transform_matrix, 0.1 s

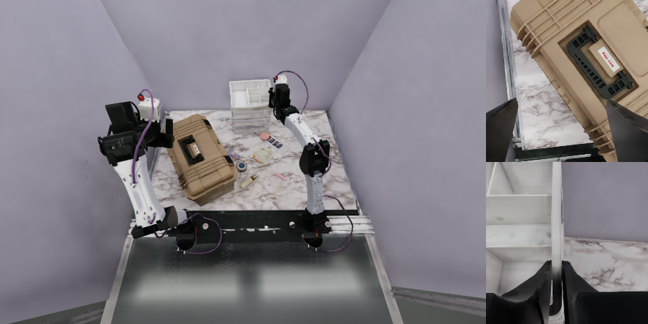R 635 -140 245, 96 8 -29, 8 -100 0, 9. L 257 338 400, 78 -7 -62, -14 -99 -7, 86. Camera -173 42 953, 49 -2 -87, -2 -100 1
right matrix: 0.285 0.080 0.955 0.635 0.023 -0.997 0.076 -0.140 0.958 0.000 -0.286 0.245; gripper: 0.009
left matrix: 0.604 -0.143 0.784 0.257 -0.145 -0.987 -0.069 0.338 0.783 -0.072 -0.617 0.400; gripper: 0.086

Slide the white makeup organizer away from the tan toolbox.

right matrix: 0.193 0.036 0.981 0.635 0.005 -0.999 0.036 -0.198 0.981 -0.002 -0.193 0.285; gripper: 0.000
left matrix: 0.693 -0.166 0.702 0.268 -0.118 -0.986 -0.116 0.338 0.712 -0.003 -0.703 0.372; gripper: 0.087
